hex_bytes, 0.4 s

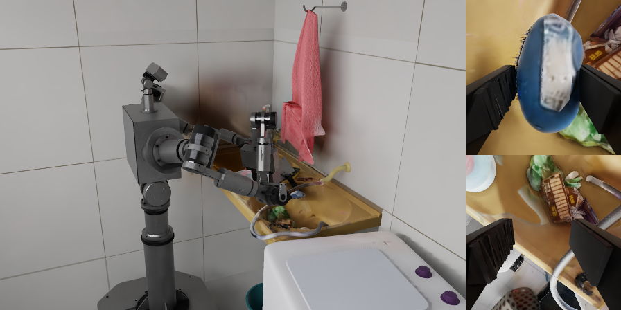R 124 681 1538, 15 97 21, 88 -3 -48, 57. L 277 812 1706, 57 75 -35, -68 20 -71, 58. Camera 795, 0 34 94, 100 0 0

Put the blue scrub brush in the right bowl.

8008008008008008003806E88EC9D17F17EC8CCB87
